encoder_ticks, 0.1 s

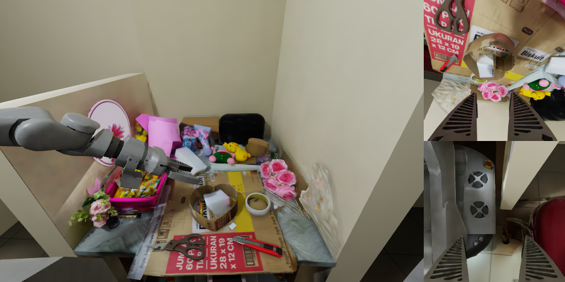R joints -165 1 8 -142 1 -42 7, -201 -270 -166, 34 0 -94, 0 -100 0, 119. L joints -63 77 166 -124 107 -14 26, 216 99 200, 30 -72 -63, 91 41 -4, 69. Base. Camera -249 22 567, 89 1 -46, -2 -100 -5
176,2058,2137,428,2059,1570,2133,119,1332,2929,3933,638,3261,1885,2343,69,0,0,2048

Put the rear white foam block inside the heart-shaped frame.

done
